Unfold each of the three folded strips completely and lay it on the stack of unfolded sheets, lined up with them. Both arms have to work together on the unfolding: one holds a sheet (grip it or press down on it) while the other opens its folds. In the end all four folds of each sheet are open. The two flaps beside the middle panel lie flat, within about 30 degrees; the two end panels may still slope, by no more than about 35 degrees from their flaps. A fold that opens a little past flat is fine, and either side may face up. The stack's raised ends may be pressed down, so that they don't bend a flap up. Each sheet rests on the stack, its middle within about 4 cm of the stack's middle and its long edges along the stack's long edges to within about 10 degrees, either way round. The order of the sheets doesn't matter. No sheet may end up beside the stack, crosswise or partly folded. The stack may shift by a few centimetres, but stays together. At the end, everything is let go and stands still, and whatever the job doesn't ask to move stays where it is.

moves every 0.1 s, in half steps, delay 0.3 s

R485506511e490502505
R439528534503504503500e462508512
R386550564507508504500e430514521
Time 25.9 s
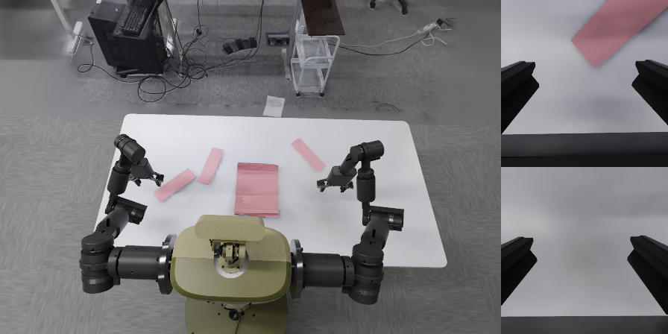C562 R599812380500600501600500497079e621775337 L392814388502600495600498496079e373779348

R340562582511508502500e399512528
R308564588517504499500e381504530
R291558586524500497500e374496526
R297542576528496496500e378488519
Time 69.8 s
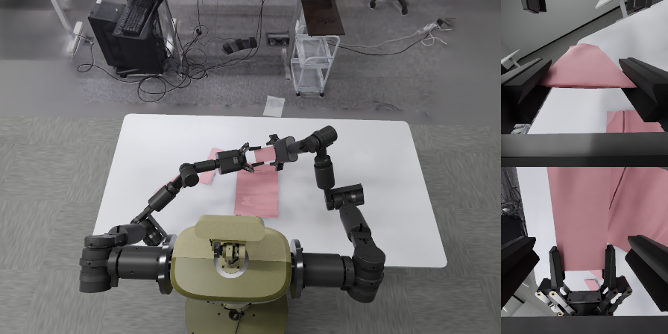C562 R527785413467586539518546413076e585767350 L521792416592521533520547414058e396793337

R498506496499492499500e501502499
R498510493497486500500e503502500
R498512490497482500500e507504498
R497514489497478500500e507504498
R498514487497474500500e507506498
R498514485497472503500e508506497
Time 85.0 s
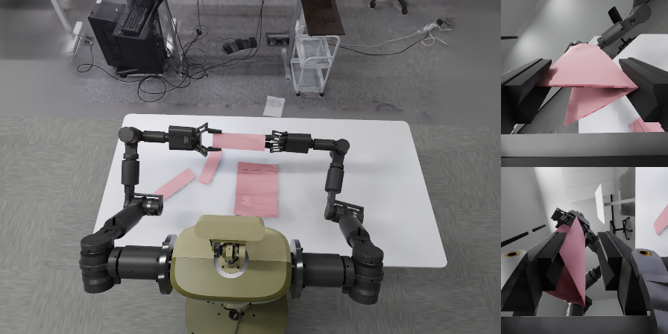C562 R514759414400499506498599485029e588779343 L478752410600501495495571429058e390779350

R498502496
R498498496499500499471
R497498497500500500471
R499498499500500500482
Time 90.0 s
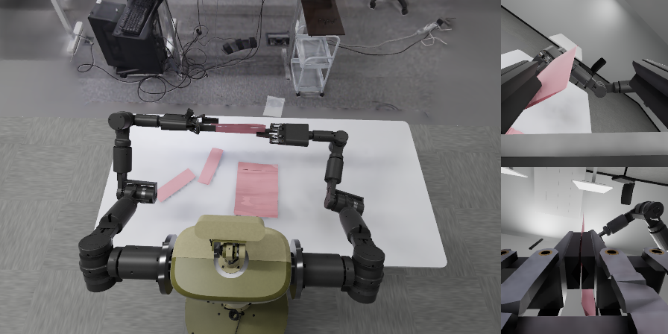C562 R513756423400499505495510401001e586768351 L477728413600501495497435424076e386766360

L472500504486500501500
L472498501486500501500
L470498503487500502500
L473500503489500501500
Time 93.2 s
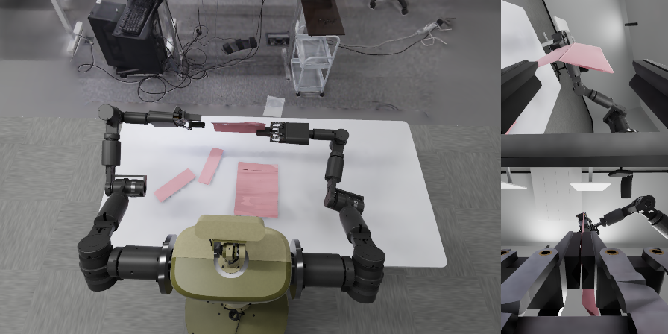C562 R513755423400500505495502400001e586767351 L462738422600501494499405469076e377760361

hold
hold
hold
hold
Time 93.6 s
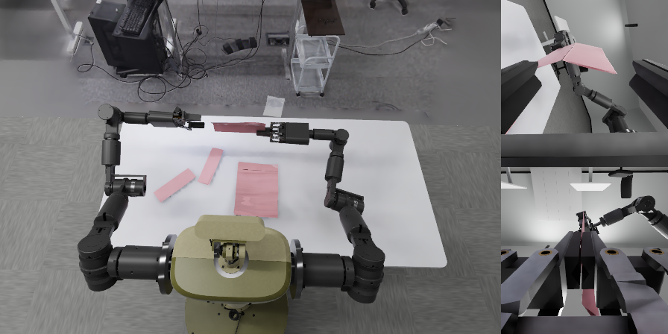C562 R513755423400500505495502400001e586767351 L462739422600501494499405470076e377760361

hold
L500500500456500501460
L500500500414498503460
L503490494440492510460
L507482490475488515460
L507486493492490512470
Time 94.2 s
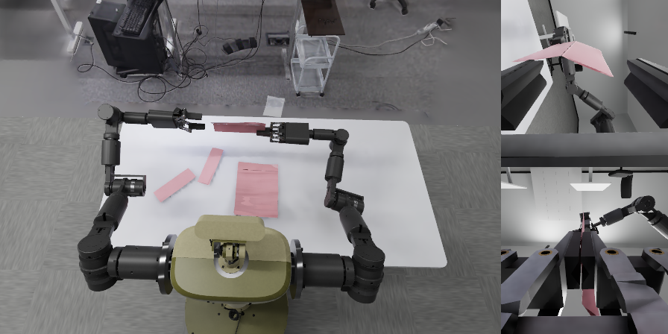C562 R513755423400500505495502400001e586767351 L462739422600500495500400503049e376761361

L507488493491488513484
L507482490485486516500
L504486493489490512500
L505486494489490512500
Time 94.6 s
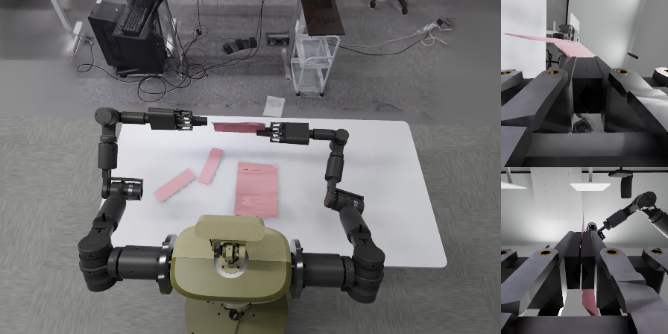C562 R513755423400500505495502400001e586767351 L463736421599510503510402518000e373762359

L508482491485486516500
L507484493491490513500
L504484493491490513500
L507480490485486516500
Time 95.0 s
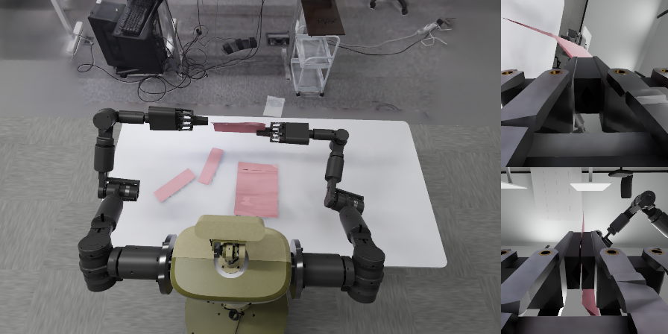C562 R513755423400500505495502400001e586767351 L465732418597521509518406530000e370760360

L507484493492490512500
L507496498
L510506501
L510506501
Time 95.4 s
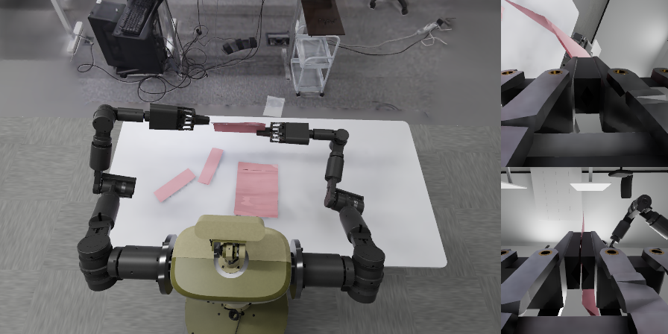C562 R513755423400500505495502400001e586767351 L466728417594531515523411538000e368755361

L510504501
L509504502
L509504502
L508504500
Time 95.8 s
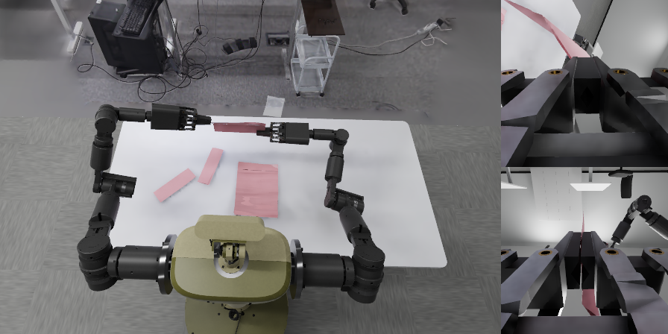C562 R514755423400500505495502400001e586767351 L467729417593532516524411539000e368755362

L504502498514504502500
L503502497530506503500
L504500496536506502500
L504500496536506502500
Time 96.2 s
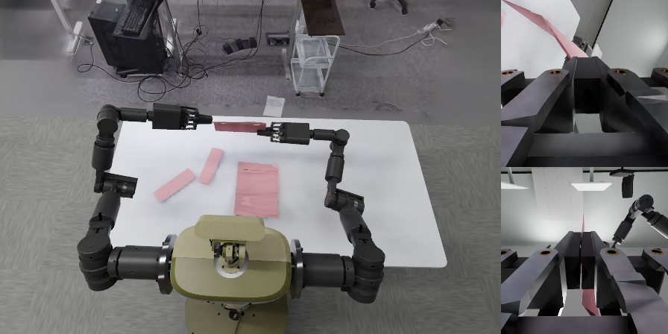C562 R514755424400500506494501400001e587768351 L468730418593532517525409534000e369756361

L503500494536506502500
L501502496536506502500
L503502497534506504500
L503502497534504504500
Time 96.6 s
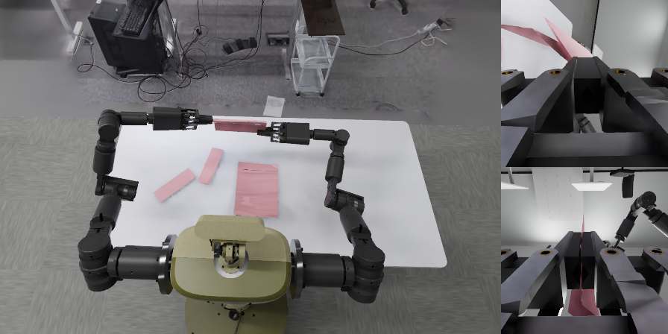C562 R514755424400500506494501400001e587768351 L469729418594528521527404507000e369759360

L503502497534504504500
L503502494534504504500
L503502494536504505500
L504502496536504505500
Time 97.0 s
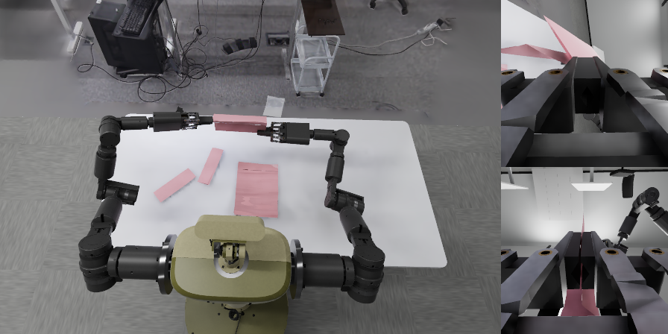C562 R514756424400500506494501400001e587768351 L469729417594525525530407480000e369763358

L503504497534504504500
L501504496534504504500
L503504494533504505500
L504504496533504505500
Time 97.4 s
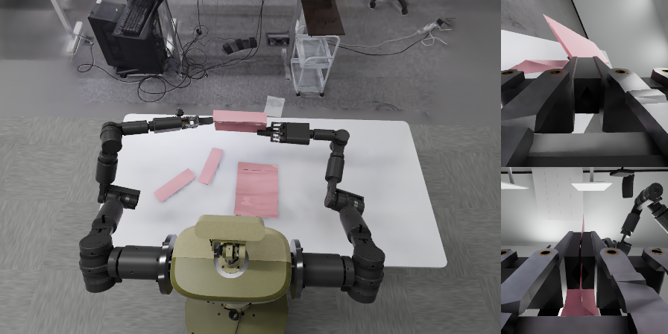C562 R514755424400500506494501400001e587768351 L469729417593521529532417455000e369768355

L504504496534504504500
L503504494533504505500
L503504494533504505500
L503504497533502505500
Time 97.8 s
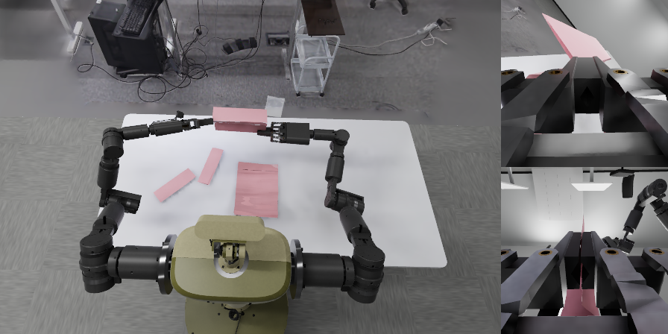C562 R514756424400500506494501400001e587768351 L469729416593516532534433434000e369772352

L503506497533502505500
L501506496533502505500
L501504496519502503500
L503504497
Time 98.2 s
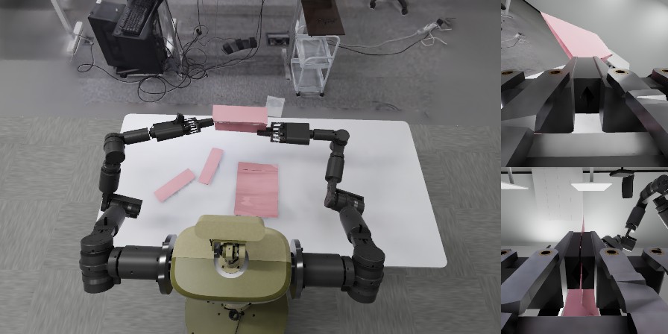C562 R514756424400500506494501400001e587768351 L469729416593512534535454418000e370775350

L503502497
hold
hold
hold
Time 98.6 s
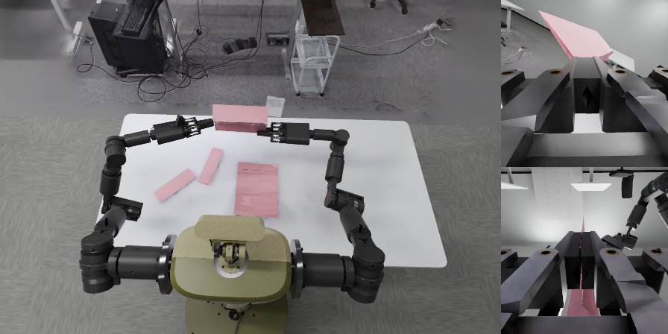C562 R514756424400500506494502400001e587768351 L469730415593510534535462415000e369777348

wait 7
L490504499
L479504500
L476502500
L485500502537504512540
L494500500574508526540
L499500499579508528534
L500500500582510528515
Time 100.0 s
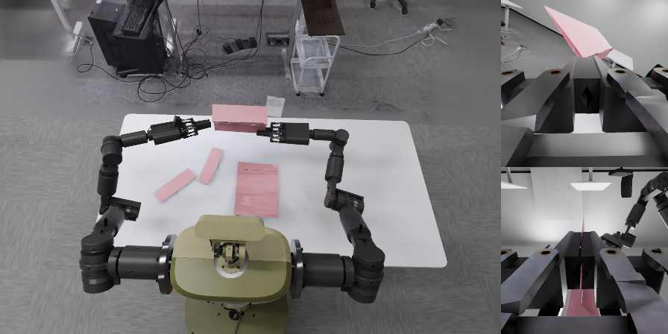C562 R514755423400499505495501400001e586768351 L466731415594511533534475410005e368777348

L501506501553516513500
L503512503523522499500
L503512503518526495500
L503512503518526495500
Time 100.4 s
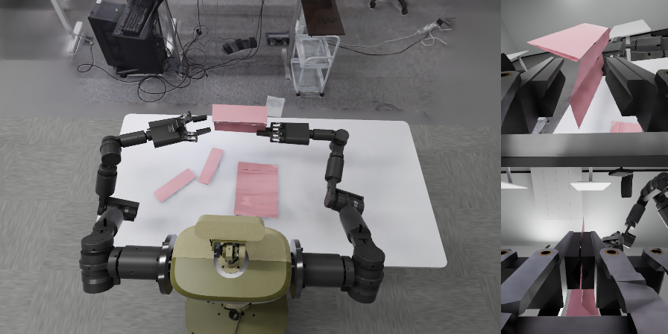C562 R514755423400499505495501400001e586768351 L466732415595510530526531408038e367776348

L501510501515526495500
L501512501515526495500
L503510503517526493500
L503510503518528495500
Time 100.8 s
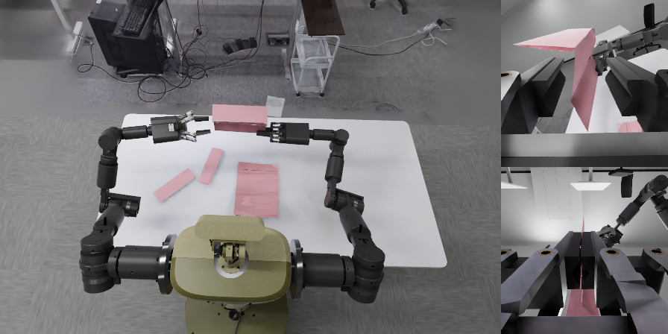C562 R514755423400499505495501400001e586768351 L466735416599504512509543410038e369773351

L514504499508516497500
L525496499
L528498499
L528500499
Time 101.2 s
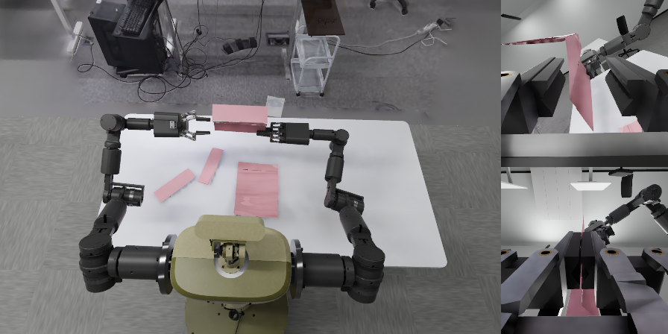C562 R514755423400499505495501400001e586768351 L467737416600500496496553415038e374767357

L524494506492500500500
L521486513480500501500
L516484512480500501500
L512484514483500501500
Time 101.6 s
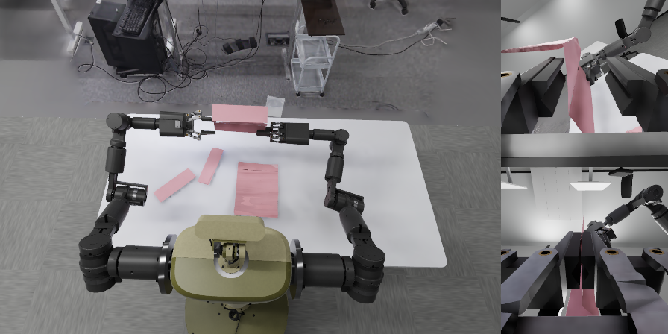C562 R514755423400499505495501400001e586768351 L473736416600500496496550414038e377766358

L508482518480500501500
L507482517480500501500
L503478511482500500500
L502474507482500500500
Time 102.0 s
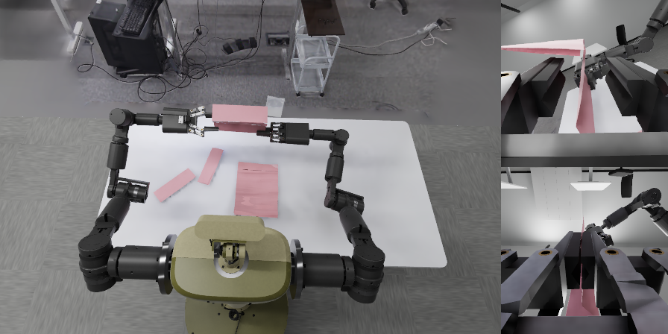C562 R514755423400499505495501400001e586768351 L476733419600500496496536407038e378763361

L502472507480500501500
L500478508476500503479
L500484508472500501479
L500484508477500501475
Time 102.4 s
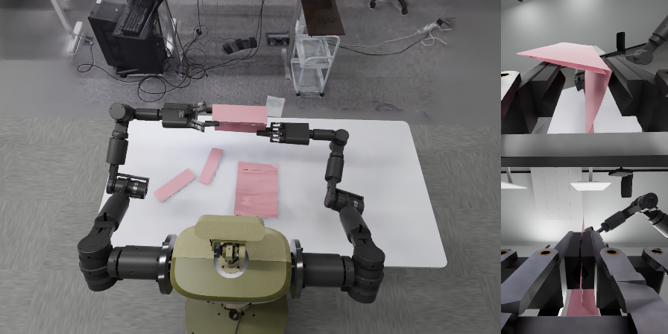C562 R514755423400499505495501400001e586768351 L476728421600500496496522403038e379758363

L499484510483500501493
L499488507492500500500
L501496501
hold
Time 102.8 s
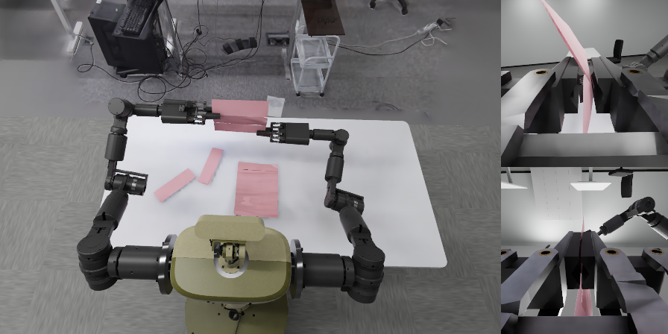C562 R514755423400499505495501400001e586768351 L476725423600500496496505400006e379754365

hold
L500510500499500499508
L501520499497500500508
L501522499497500500507
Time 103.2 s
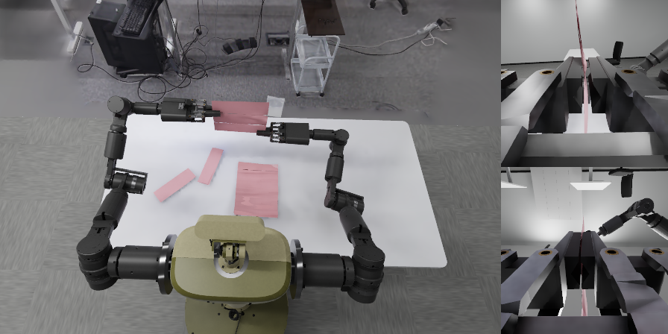C562 R514755423400499505495501400001e586768351 L476724424600500496496504400006e379753365

L501520499
L501518499497500500500
L501516499
L501514499
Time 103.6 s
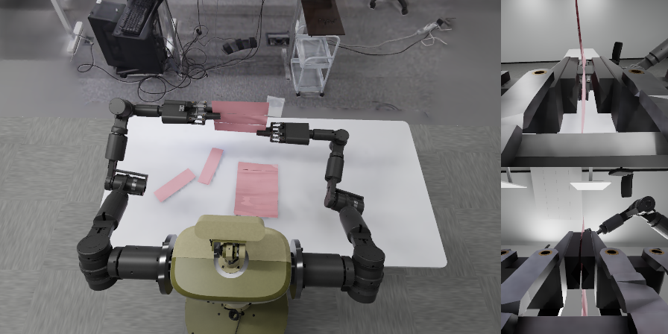C562 R514755423400499505495501400001e586768351 L476728423600500496496502400012e379755364

L501512499
L501512499499500501500
L501510499
L500510500
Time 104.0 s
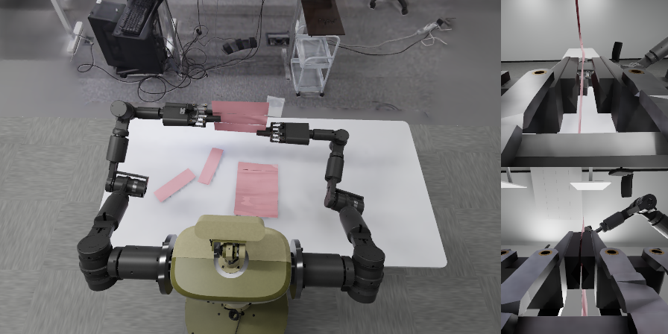C562 R514755423400499505495501400001e586768351 L477731423600500496496501400012e379757363

L501510499497500500500
L501508499
L500506500
L500506500
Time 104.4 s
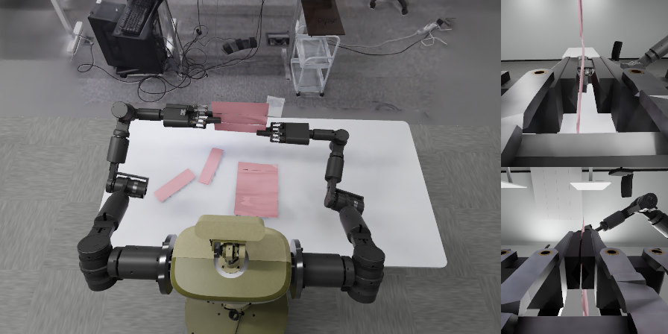C562 R514755423400499505495501400001e586768351 L477733423600501496496500400012e379758363

L501506499
L500506500
L501504501
L501504501
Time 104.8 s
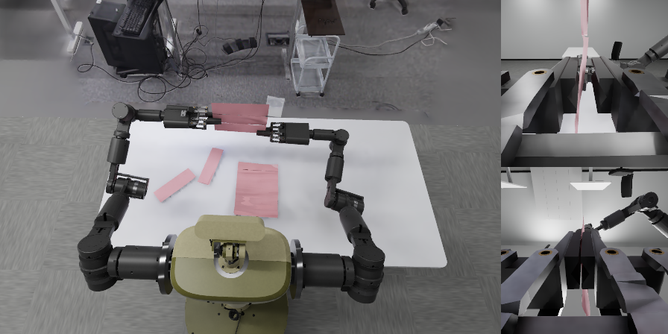C562 R514755423400499505495501400001e586768351 L477734422600501496496499400012e379759363

L501504501
L500504503
L500504503
L500504503
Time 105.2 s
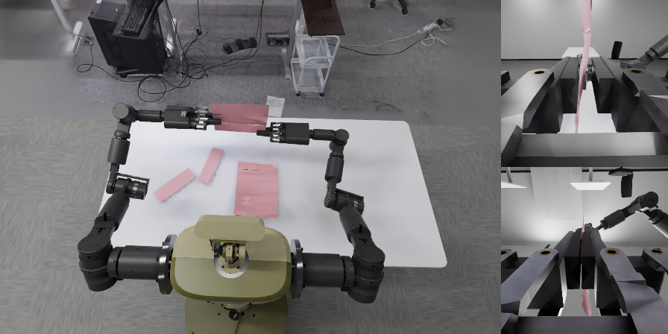C562 R514755423400499505495501400001e586768351 L477735423600501496496499400012e379759363

L500504503
L500504503
L500504503
hold
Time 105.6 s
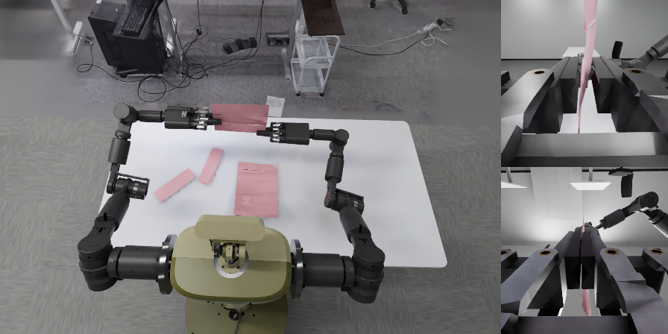C562 R514755423400499505495501400001e586768351 L477736423600501496496499400012e379759363

L500500500500500500488
L500500500500500500488
L501500499500500500493
hold
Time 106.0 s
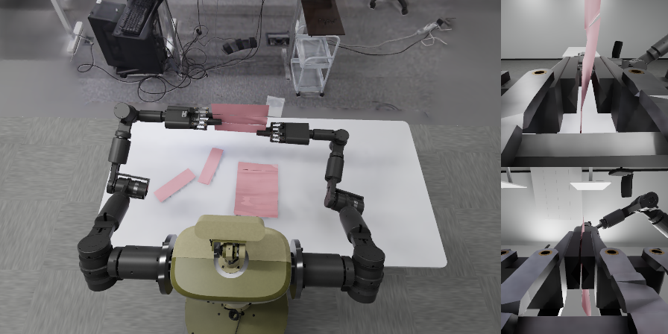C562 R514755423400499505495501400001e586768351 L477737424600501496496499400007e379759363

hold
hold
hold
hold
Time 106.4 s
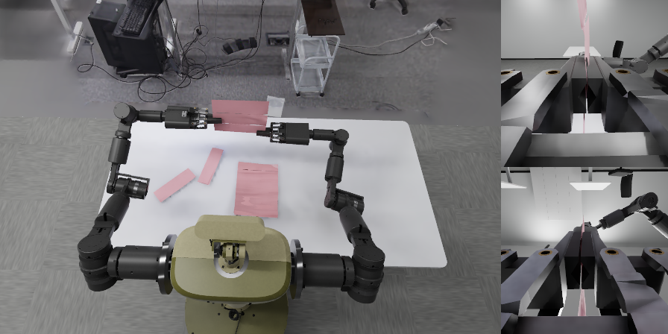C562 R514755423400499505495501400001e586768351 L477737424600501496496499400001e379759363

hold
hold
R500500500500500500523
R499500499500500500523
R500500500500500500520
R500500500500500500505
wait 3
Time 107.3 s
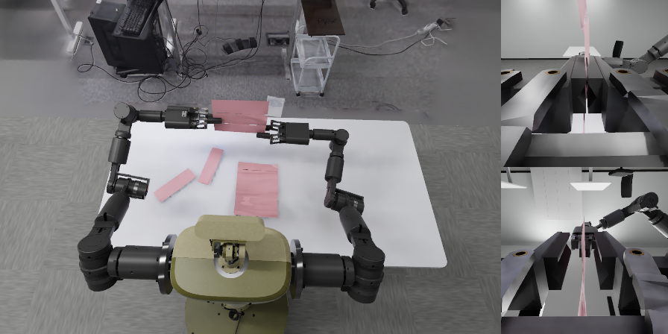C562 R513755423400499505495502400023e588767351 L477737424600501496496499400001e379759363

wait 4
R533500500e518498500
R595498494e554494503
R609496493e562494502
R558498496e533496500
R514498499
R500500500
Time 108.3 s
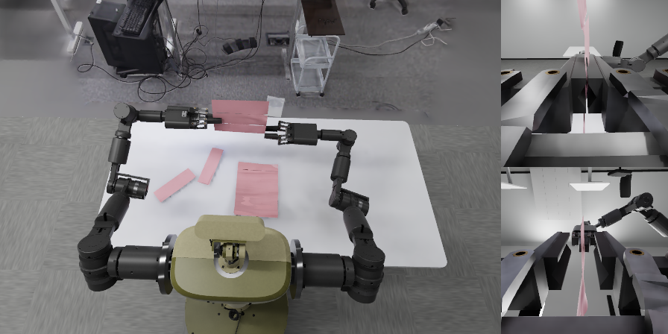C562 R528755422400499506494501400023e592767352 L477737424600501496496499400001e379759363

hold
hold
R500498500545500498477
R500500500590500495477
R500502500600502496487
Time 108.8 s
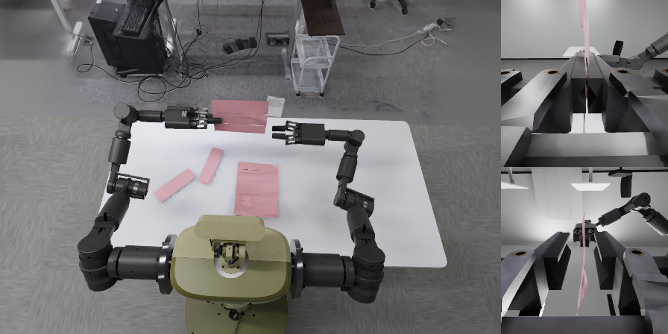C562 R529754422400499506494501400023e596766352 L477737424600501496496499400001e379759363

R500500500600502496500
R500500500600500493500
R500500500600500493500
R500500500602502495500
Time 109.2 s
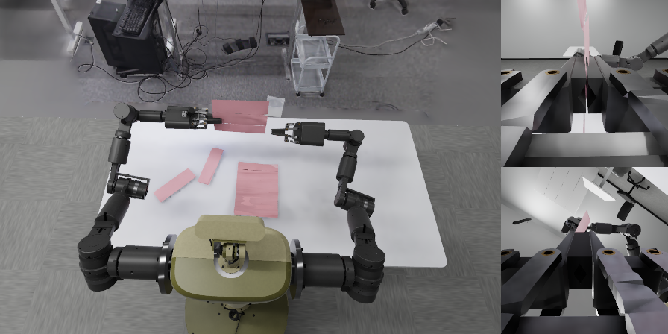C562 R529754422400499505495569428000e596766351 L477737424600501496496499400001e379759363

R500500500600502496500
R501506496556500497500 L500506497
R501510490515500498500 L498512493
R499512489507500498500 L500514492
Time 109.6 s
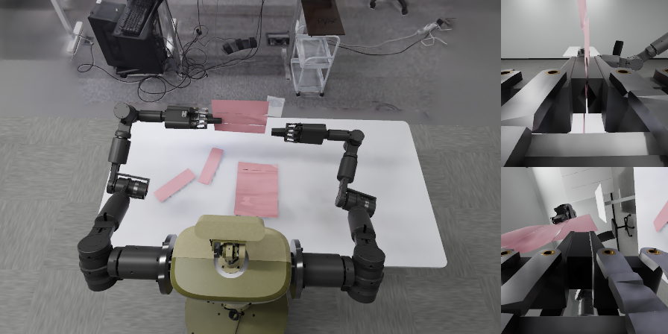C562 R529754422400499505499600499000e597767351 L477737424600501496496499400001e379759362

R498512490506500500500 L501514493
R500510492504498501500 L500512494
R500508492504498501500 L500510494
R500506492504500498500 L500510494
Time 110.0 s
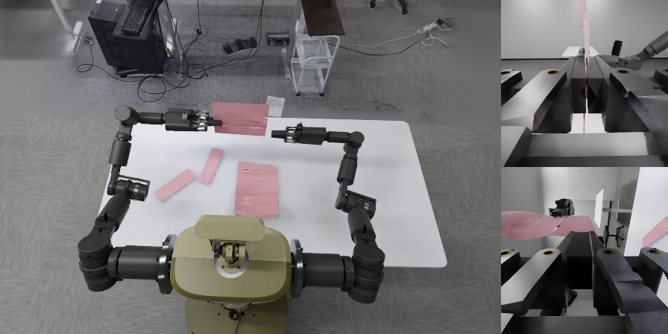C562 R529756420400500506500600507000e597769350 L477739422600501495495499400001e379762361

R501506493 L498510496
R500508494503500500500 L498508496
R500506494 L500506497
R500506494503500500500 L500506497
